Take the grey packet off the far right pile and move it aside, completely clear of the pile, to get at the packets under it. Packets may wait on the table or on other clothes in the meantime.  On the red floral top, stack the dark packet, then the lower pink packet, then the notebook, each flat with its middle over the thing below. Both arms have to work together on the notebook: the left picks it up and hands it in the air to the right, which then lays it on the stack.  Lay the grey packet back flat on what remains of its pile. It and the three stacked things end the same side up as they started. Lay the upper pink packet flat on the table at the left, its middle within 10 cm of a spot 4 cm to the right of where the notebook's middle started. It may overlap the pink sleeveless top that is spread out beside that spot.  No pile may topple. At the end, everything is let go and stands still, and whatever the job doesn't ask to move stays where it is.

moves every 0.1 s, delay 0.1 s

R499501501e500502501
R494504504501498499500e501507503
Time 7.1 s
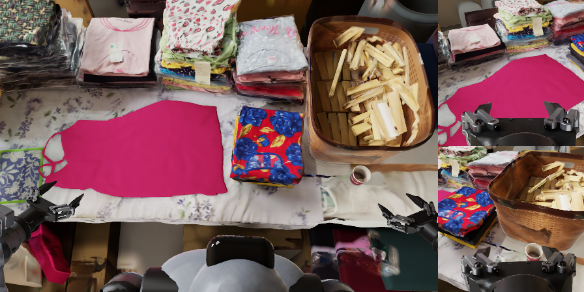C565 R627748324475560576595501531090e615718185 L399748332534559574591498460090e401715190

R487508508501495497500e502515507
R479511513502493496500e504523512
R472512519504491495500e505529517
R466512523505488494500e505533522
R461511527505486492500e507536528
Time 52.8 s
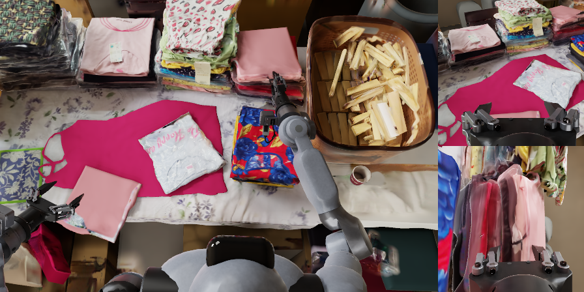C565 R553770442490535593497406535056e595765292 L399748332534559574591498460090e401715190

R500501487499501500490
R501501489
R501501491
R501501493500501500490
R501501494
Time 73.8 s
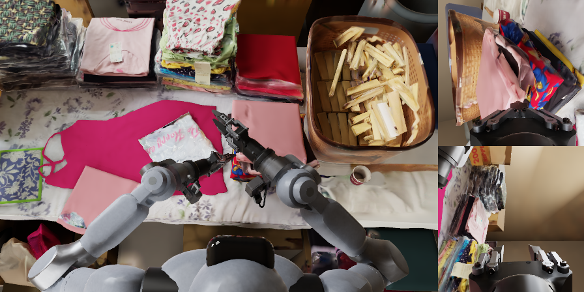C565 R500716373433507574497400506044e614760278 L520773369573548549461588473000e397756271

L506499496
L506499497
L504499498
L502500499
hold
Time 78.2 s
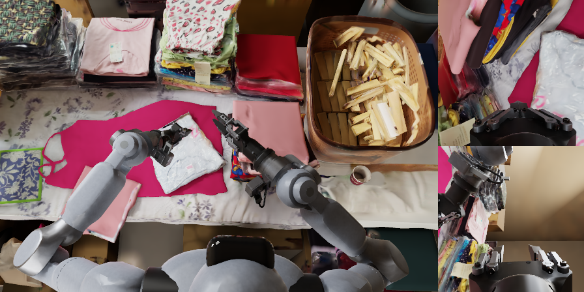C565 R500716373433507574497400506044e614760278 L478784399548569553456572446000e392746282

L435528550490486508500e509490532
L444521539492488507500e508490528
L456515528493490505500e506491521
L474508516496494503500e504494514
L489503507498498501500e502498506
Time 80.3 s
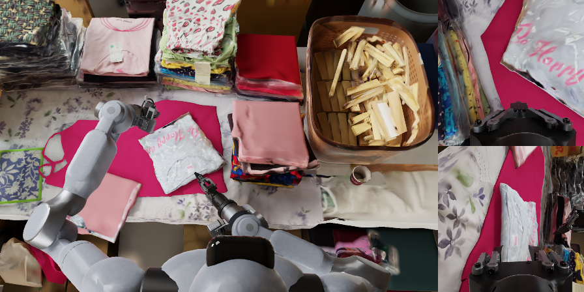C565 R484801359446541573476409533044e607769267 L450796420527583549461556427000e396741297

R501498501
R501498501
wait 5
R500501500 L501502500
R500502500 L501504499
R500502500e494506489 L501505499
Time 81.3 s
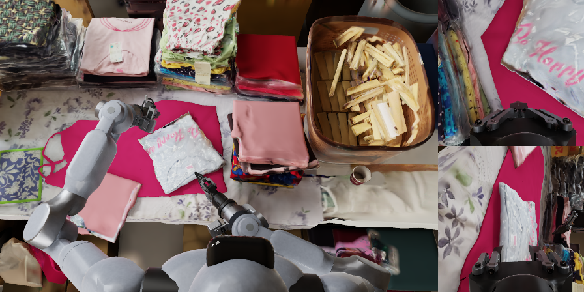C565 R484800360446541574476409533044e607769266 L450796420527583549461556427000e396741297

R500503500e492508485 L501506499
R501503500 L501505499
R501503501 L500505499
R500503501 L500505499
R500503500e493506490 L501507499
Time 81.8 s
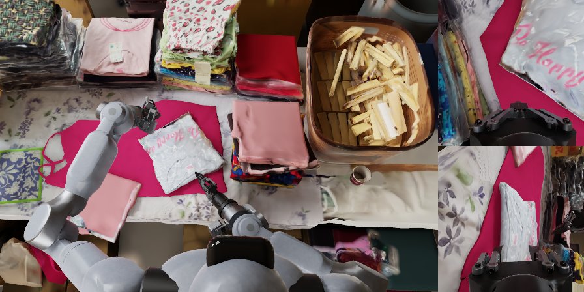C565 R485801360446540574476409533044e605771262 L451798420528582549461557427000e396742296

R499502500e492506487 L501507499
R500503500 L500505499
R500503501 L500505499
R500503501 L500506499
R500502500 L500507499
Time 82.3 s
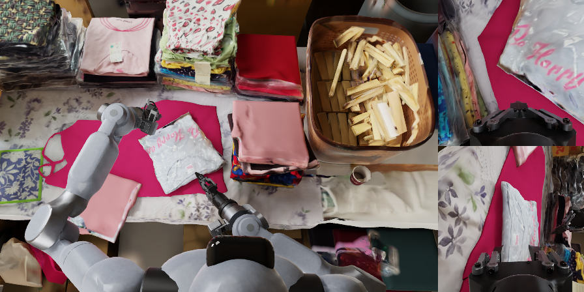C565 R485802360446541574476409533044e603772259 L451800420528582549461557427000e397742296

R499502500e494504491 L500507499
R499502500e493505489 L500507500
R500503500 L500507500
R501503500 L500507499
R500503500 L500507499
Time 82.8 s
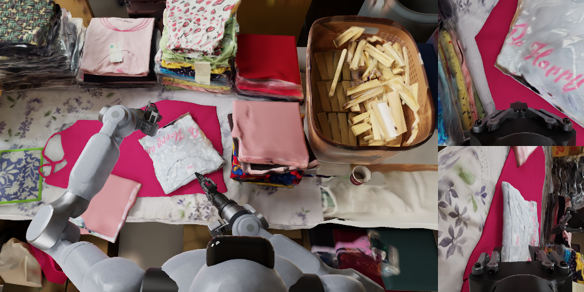C565 R485802360446540574476409533044e602773257 L451802420528582549461557427000e397743296

R500502500 L500505499
R500502500 L500505499
Re495503493 L500505499
R500502500e494504492 L500507499
R500503500 L500507500
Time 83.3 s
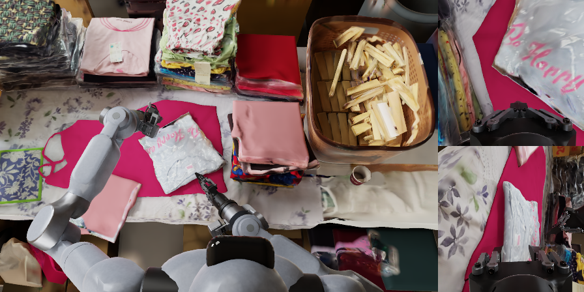C565 R485803360446540574476408533044e601774256 L451804419528582550461557427000e397743296

R500502501 L500505500
R500502500 L499505499
L499506499
R500502500 L499507499
L500507499
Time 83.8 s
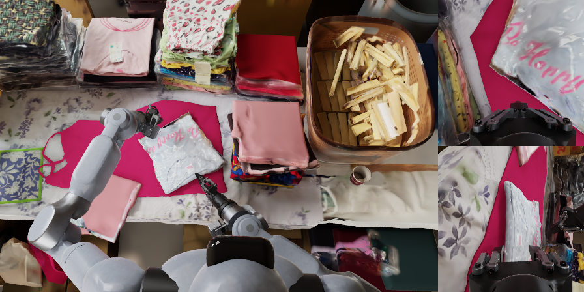C565 R485804360446541574476409533044e601774255 L451806420528582549461557427000e398744295

L500505499
R500501501 L500505499
R500502501 L500506500
R500502500 L500507499
R500502500 L500507499
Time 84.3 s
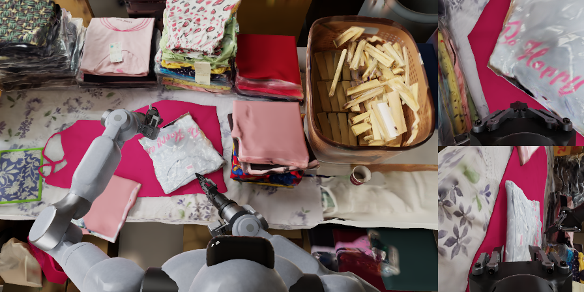C565 R485804360446541574476409533044e601774255 L451808420528582550461557427000e398745295

L500505499
L500505499
R500501500 L500506500
Re496502495 L500507500
R500502500e496502496 L500507499
